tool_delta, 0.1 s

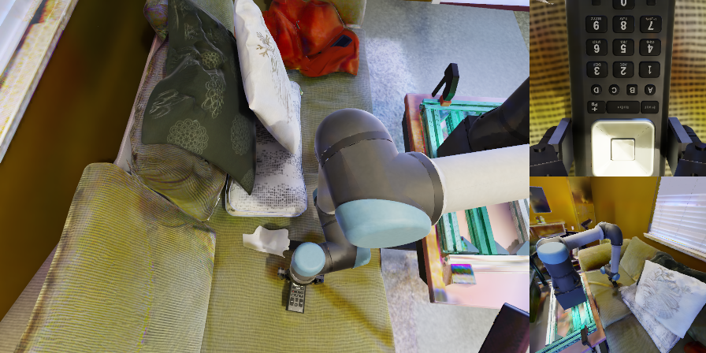R 101 1099 188, 0 100 0, 99 0 -15, 50. Camera 1154, 0 89 45, 100 0 0

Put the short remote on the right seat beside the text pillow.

R507500498499500501460
